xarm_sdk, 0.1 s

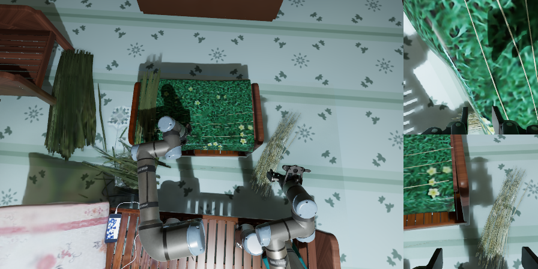R 373 -310 439, 50 -2 -86, -3 -100 0, 88. L 550 166 288, 6 -28 -96, 93 -33 16, 31. Camera 232 66 1497, 27 2 -96, 8 -100 0
right.set_servo_cartesian([373.4, -310.0, 438.6, 179.7, -30.2, -1.9])
right.set_gripper_position(850)
left.set_servo_cartesian([550.4, 165.5, 288.3, 170.6, 14.0, 68.1])
left.set_gripper_position(298)

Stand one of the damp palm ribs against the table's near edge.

left.set_servo_cartesian([592.4, 135.4, 241.7, 179.7, 20.2, 89.6])
left.set_gripper_position(296)
